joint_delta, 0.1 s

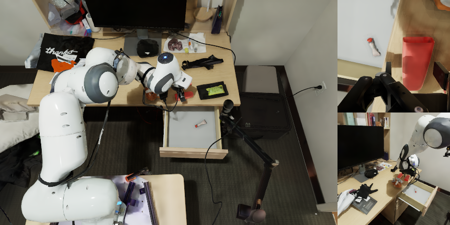R joints 2 55 -32 -101 31 156 35, 569 -371 33, 3 -26 -97, 98 20 -2, 63. Camera -67 -272 1080, 45 -2 -89, -4 -100 0

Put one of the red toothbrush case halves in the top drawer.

R484537509537506520504501
